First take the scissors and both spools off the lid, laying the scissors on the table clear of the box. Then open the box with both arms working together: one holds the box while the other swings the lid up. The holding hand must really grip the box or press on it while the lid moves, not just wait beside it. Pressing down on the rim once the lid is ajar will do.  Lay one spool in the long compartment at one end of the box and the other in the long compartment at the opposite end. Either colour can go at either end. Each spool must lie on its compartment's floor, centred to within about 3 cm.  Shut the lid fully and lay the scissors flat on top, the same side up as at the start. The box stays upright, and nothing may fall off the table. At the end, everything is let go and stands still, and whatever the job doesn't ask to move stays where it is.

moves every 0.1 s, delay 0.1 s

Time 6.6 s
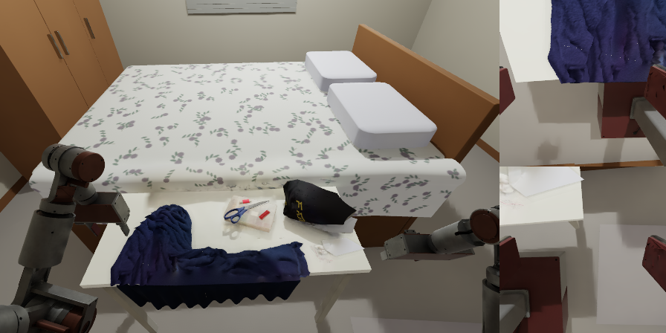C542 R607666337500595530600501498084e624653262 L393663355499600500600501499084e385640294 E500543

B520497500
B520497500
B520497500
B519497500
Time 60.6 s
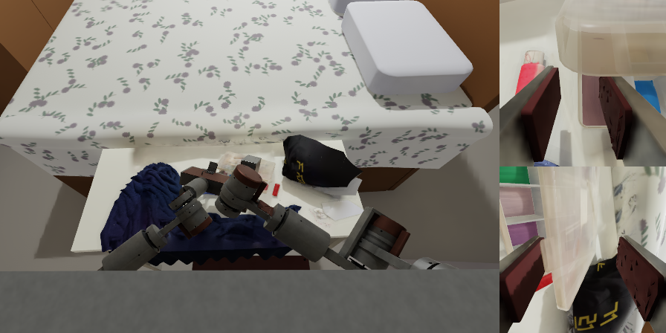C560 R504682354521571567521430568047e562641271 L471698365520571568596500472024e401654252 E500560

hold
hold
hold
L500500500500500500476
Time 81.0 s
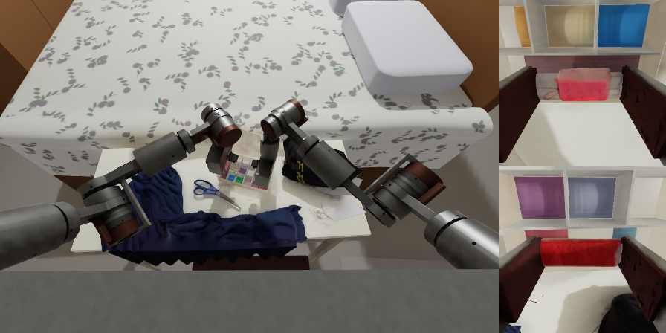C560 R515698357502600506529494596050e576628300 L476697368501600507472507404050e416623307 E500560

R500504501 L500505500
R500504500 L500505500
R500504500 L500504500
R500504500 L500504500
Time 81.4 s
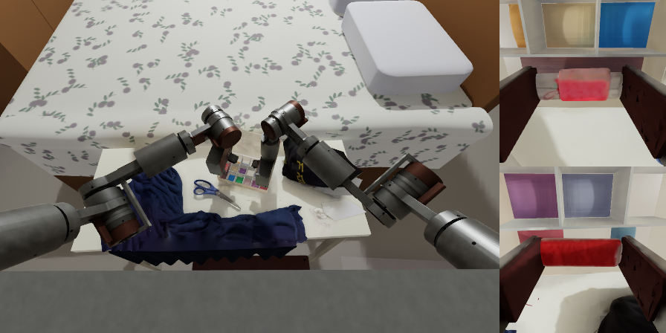C560 R515700358502600506530493595050e576628300 L476699368502600507472507404050e416623307 E500560

R500503500 L500504500
R500502500 L500503500
R500502500 L500502500
R500503500 L500503500
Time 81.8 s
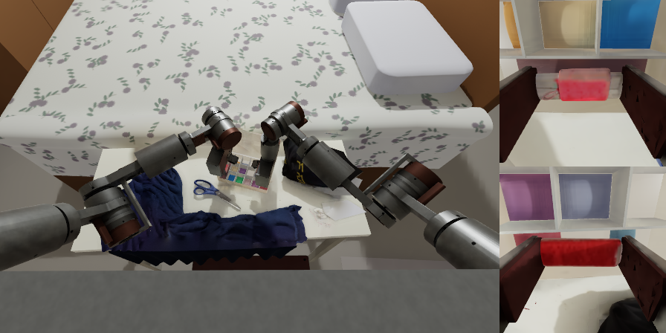C560 R515700358502600507530493595050e576628300 L476701369502600507472507404050e416623307 E500560

R500502500 L500503500
R500502500 L500502500
R500502500 L501502500
R501502500 L500502500
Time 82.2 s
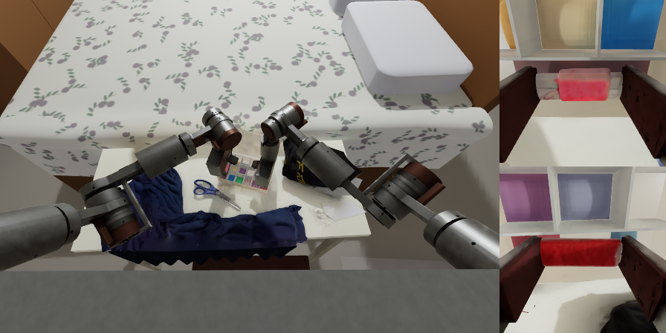C560 R515701358502600507530493595050e575628300 L476702369502600507472507404050e416623307 E500560

R500502500 L500502500
R500502500 L500503500
R500502499 L500503500
R500502500 L500502500
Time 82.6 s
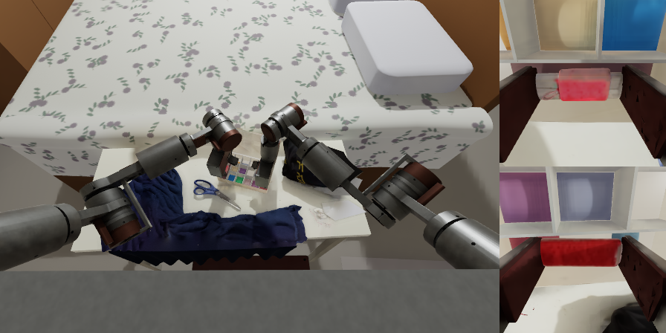C560 R515702358502600507530493595050e575628300 L476703369502600507472507404050e417623307 E500560

R500502500 L500502500
R500502500
hold
hold
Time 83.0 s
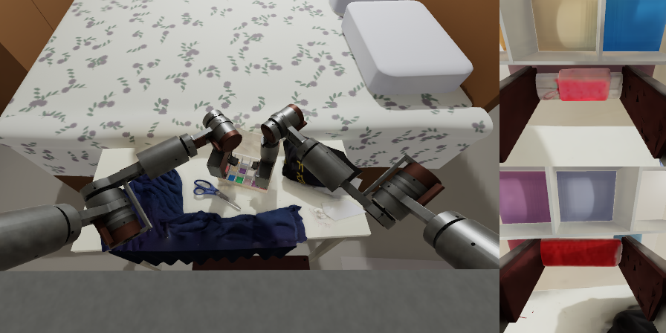C560 R515703358502600507530493595050e575628299 L476703369502600507472507404050e417624307 E500560

hold
hold
R500500500500500501514 L500500500500500500514
R500500500500500501511 L500501499500500500510
R500500500500500500505
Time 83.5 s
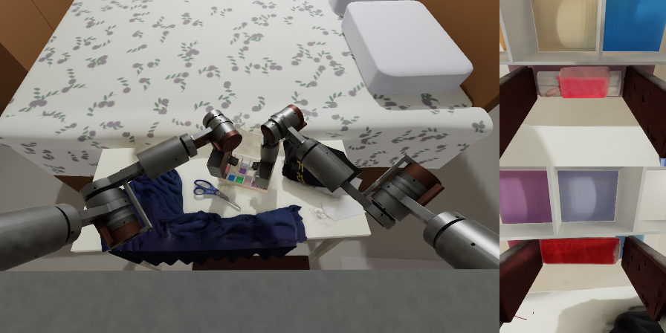C560 R515703358502600507530493595063e575628299 L476704368501600507472507404062e417624307 E500560

hold
hold
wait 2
R500494500 L500494500
R500488500 L500489500
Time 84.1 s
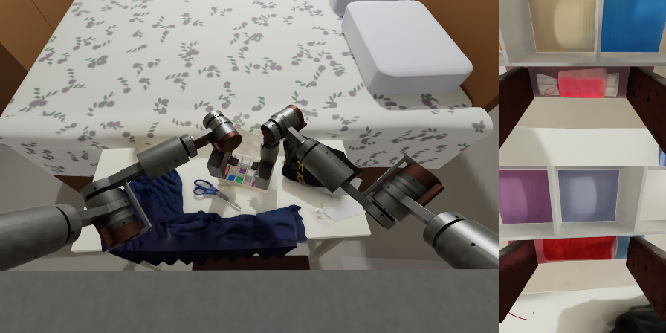C560 R515702358502600507529493595061e575628299 L476703368501600507472507404060e417624307 E500560

R500486500 L500488500
R501487500 L500488500
R500487501 L500488499
R500486500 L500487499
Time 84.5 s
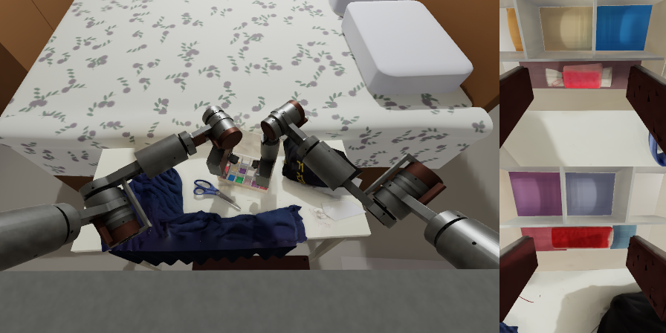C560 R515697357502600506529493596061e576628300 L476698368501600507471507405060e416623307 E500560

R500486500 L499487500
R500489500 L499490500
R500489501 L498492497
R501487502 L497491494
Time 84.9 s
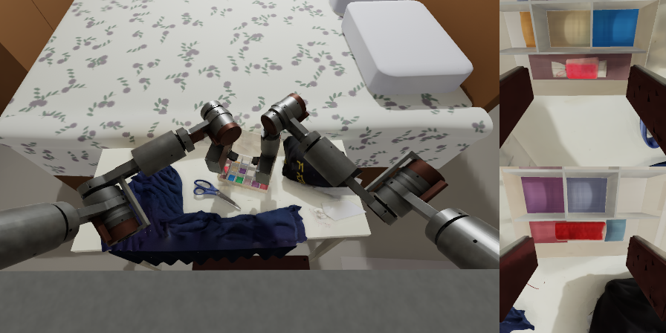C560 R515692357502600506529493596061e576626302 L476693368501600507471507405060e415623307 E500560

R500486503 L497490493
R500487503 L497491493
R500487503 L497492493
R500487505 L496492492
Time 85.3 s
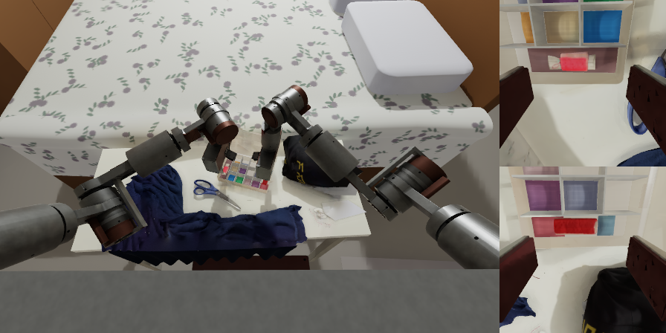C560 R516686359502600506529493596061e576625304 L474688365502600507471507404060e413624307 E500560

R501487505 L496491492
R501487505501500499500 L496491492
R501487505 L496492491
R500487505501500500500 L497492492
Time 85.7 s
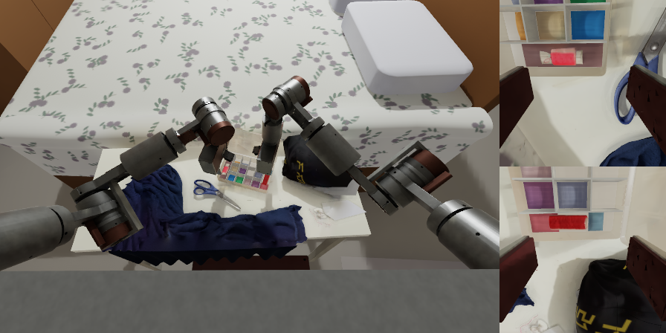C560 R516681361503600507529492595061e576622306 L473684361502600507472507404060e410625306 E500560

R500488507 L497492492
R501488507502500500500 L496491492
R501488507e495497501 L496492492e500506494
R501488507e493496501 L496492492e501506494
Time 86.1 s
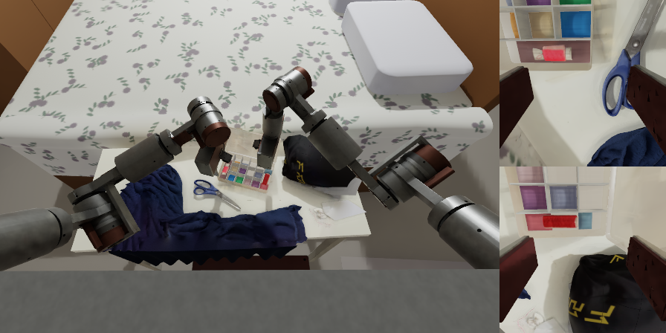C560 R516675364503600510529490595061e576620308 L471681358501600507472507404060e409627305 E500560

R500488507501500499500 L496492491
R501488507 L497491492
R501488508 L497491492
R501488508501500500500 L496492492
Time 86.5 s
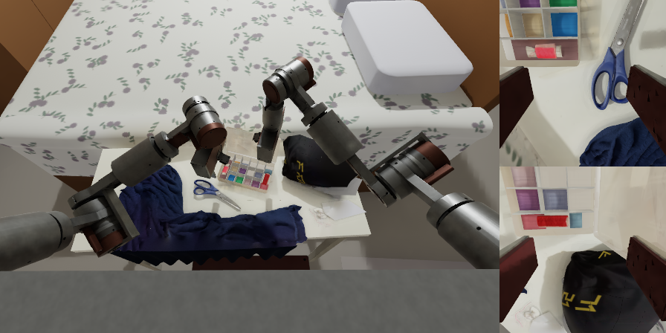C560 R517670367504599511529489595061e574617309 L470677354502600507471507404060e408628303 E500560

R501488507 L496492492
R501488507501500500500 L496492492
R500488507502500499500e494496501 L496492492
R500492505e493499498 L497494495
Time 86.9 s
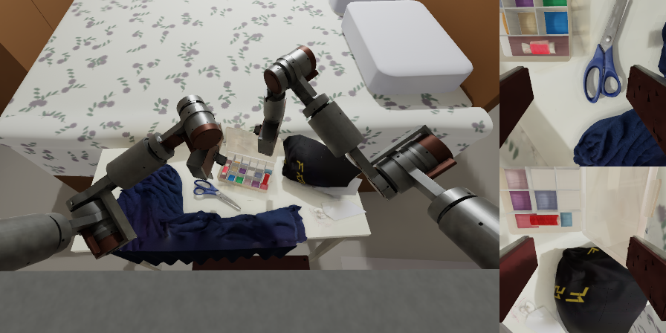C560 R517664370504599513529487595061e574615311 L468673351502600507472507404060e407629302 E500560

R500497501 L499498498
hold
hold
hold
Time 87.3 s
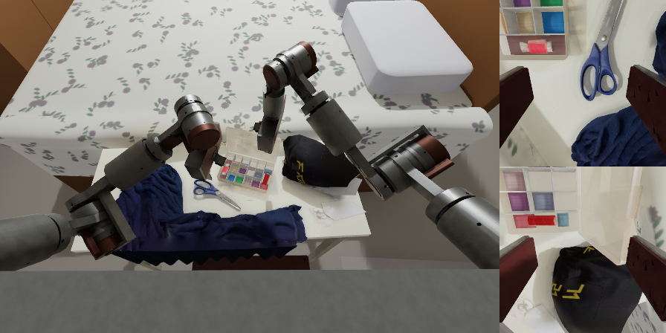C560 R517663371504599513529486595061e572614311 L468673350502600507472507404060e407629302 E500560

R501502505
R503503511
R504504513
R504503513
R503503513
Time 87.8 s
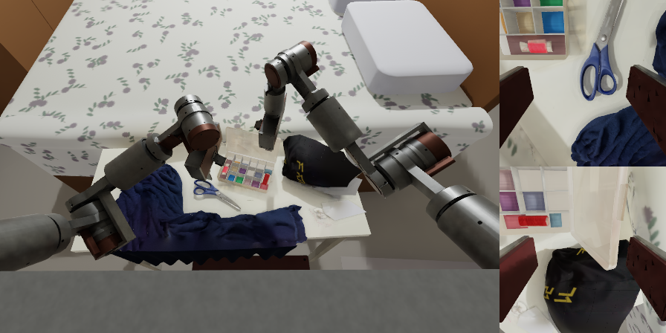C560 R518665376505599513529486595061e572613312 L468673350502600507472507404060e407629302 E500560

R503506510
R502508508
R501510503e495505494
R500512498e495509491
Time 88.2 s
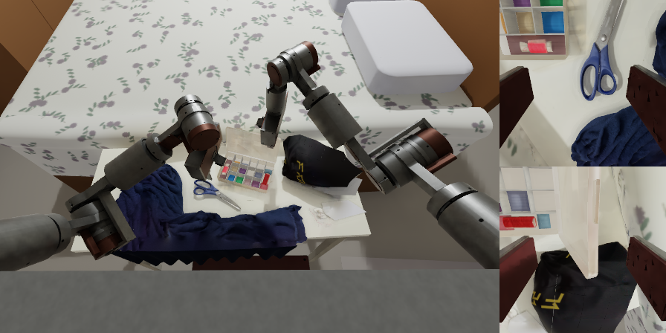C560 R520668380504599513529486595061e572612313 L468673350502600507472507404060e407629302 E500560

R498514496
R498509494
R497503491
R497501488
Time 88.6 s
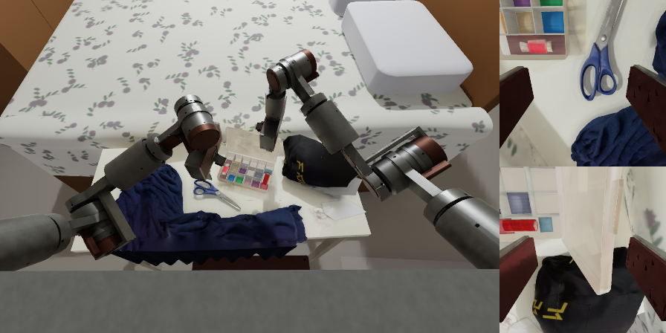C560 R518672377504599513529487595061e571615310 L468673350502600507472507404060e407629302 E500560

R497500487
R496499487
R496499487
R496499487
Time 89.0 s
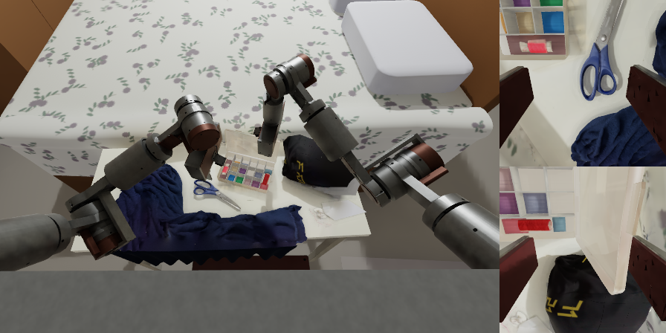C560 R517671371504599513529487595061e571618308 L468673350502600507472507404060e407629302 E500560

R496500487
R496502487
R496502487
R497502487
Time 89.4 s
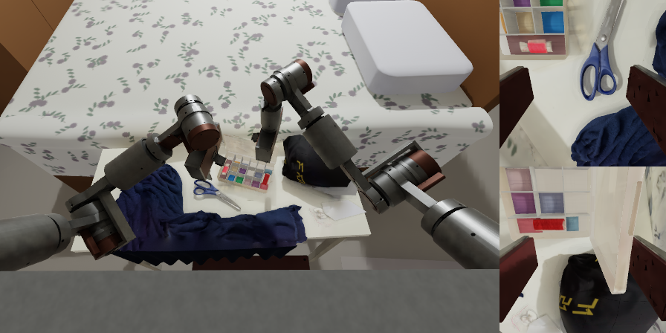C560 R515672366504599513529487595061e570621305 L468673350502600507472507404060e407629302 E500560

R497502487
R496503487
R496505487
R496506487
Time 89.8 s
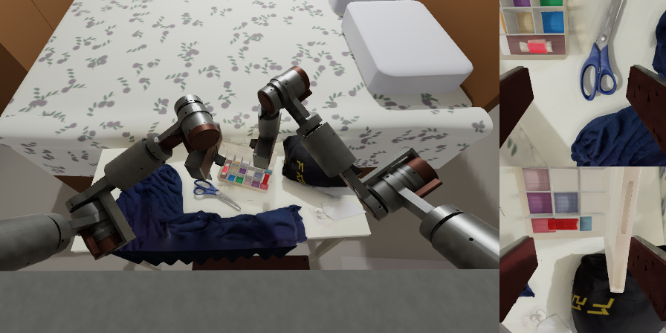C560 R513673360504599513529487595061e570624302 L468673350502600507472507404060e407629302 E500560

R496505488
R497505488
R497507489
R497509489
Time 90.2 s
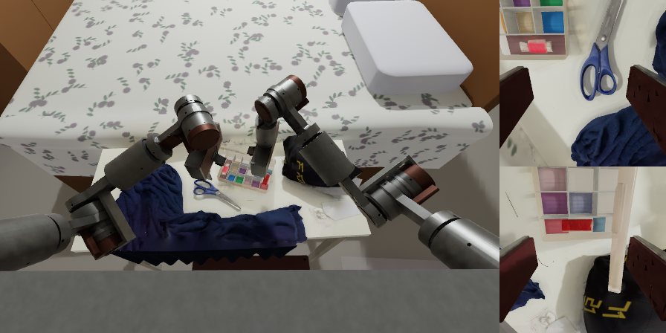C560 R512675355504599513529487595061e570627299 L468673350502600507472507404060e407629302 E500560

R497509489
R497508489e505504498
R497508489e506504499
R497509491
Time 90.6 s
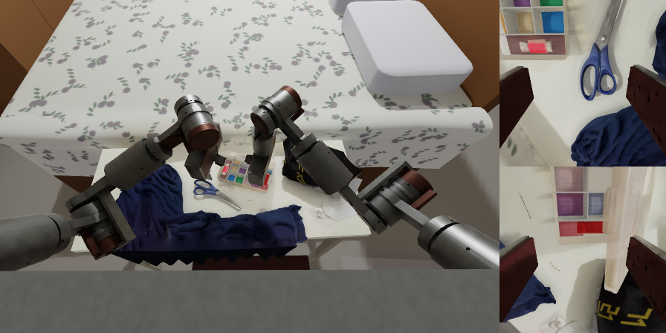C560 R510679350504599513528486595061e570629296 L468673350502600507472507404060e407629302 E500560

R498510492
R498511492
R497511492
R497510492
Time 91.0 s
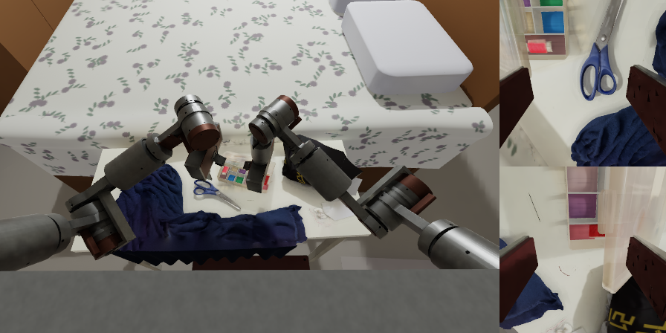C560 R509683347504599513528487595061e571631294 L468673350502600507472507404060e407629302 E500560

R498511492e506503500
R499512493e507502501
R499512495
R499512495
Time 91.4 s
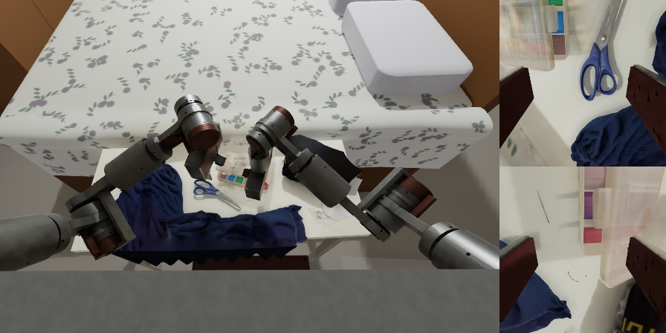C560 R508688344504599514528486595061e572633293 L468673350502600507472507404060e407629302 E500560

R499513496
R499513496
R499513496
R499514497
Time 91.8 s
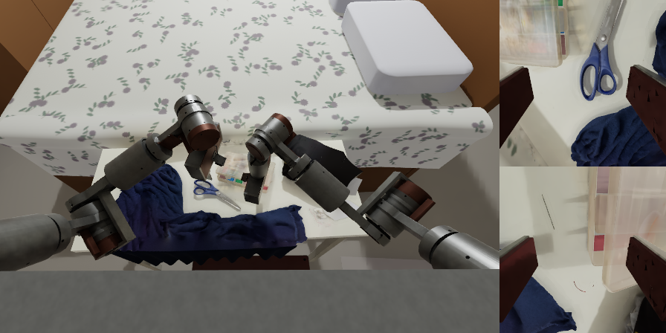C560 R507693342503599513528486595061e573634291 L468673350502600507472507404060e407629302 E500560

R500511498e505500502
R500508499e506499504
R500506500
R500505500
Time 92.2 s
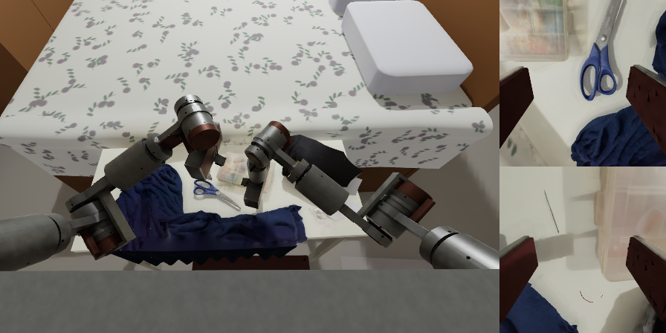C560 R507698341504599513528486595061e574635291 L468673350502600507472507404060e407629302 E500560

R500502500
R500499499
R501493500
R501488500
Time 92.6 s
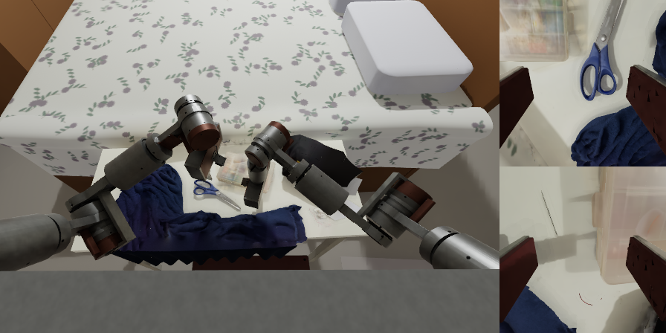C560 R507698341504599513528486595061e574634291 L468673350502600507472507404060e407629302 E500560

R501487500e505495509
R501486500e505494510
R505487501500500503500
R507489500499500506500
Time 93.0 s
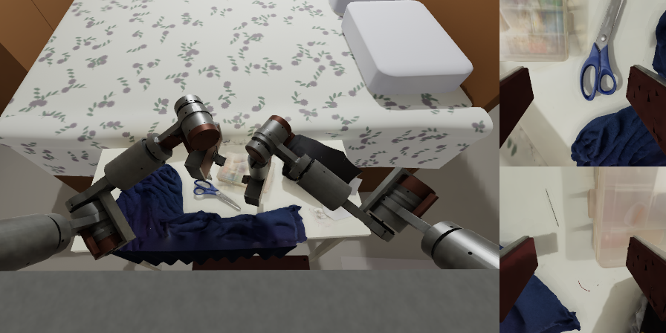C560 R508691341502599513528487595061e577634294 L468673350502600507472507404060e407629302 E500560

R509490500499500506500
R510491500499500506500
R511492500499500507500
R512493499499500507500
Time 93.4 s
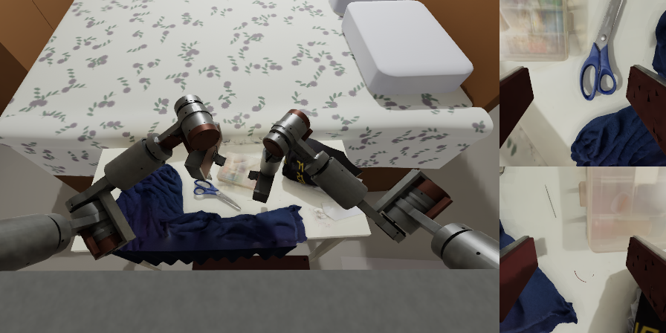C560 R512687341492599512530491595061e585636293 L468673350502600507472507404060e407629302 E500560

R512493499499500507500
R511493500499499507500
R511493500499499507500
R511492499499500507500
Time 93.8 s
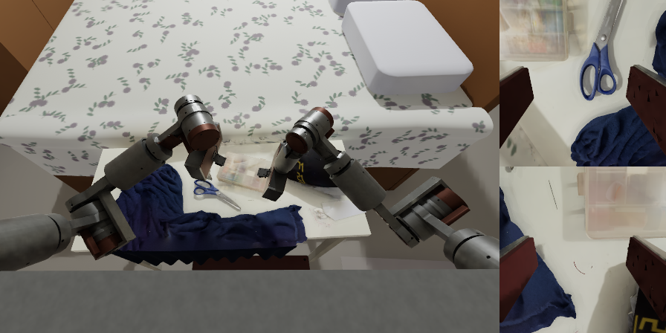C560 R517684341482598510529496596061e594638291 L468673350502600507472507404060e407629302 E500560

R512492499499500507500
R511492500499500507500
R511493500499500506500
R507496499500500503500
